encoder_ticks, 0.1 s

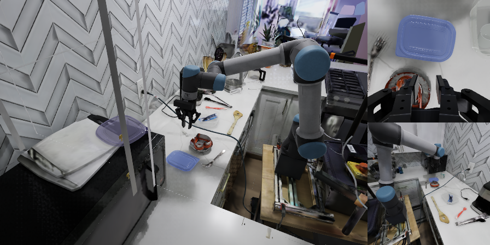R joints -166 -73 92 -112 -86 -78, 550 295 203, 3 8 -100, 100 3 3, 24. Camera 159 1153 875, 35 -74 -57, -90 -43 0
160,1217,3097,776,1073,1163,24

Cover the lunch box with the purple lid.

232,1251,2936,862,1114,1285,24
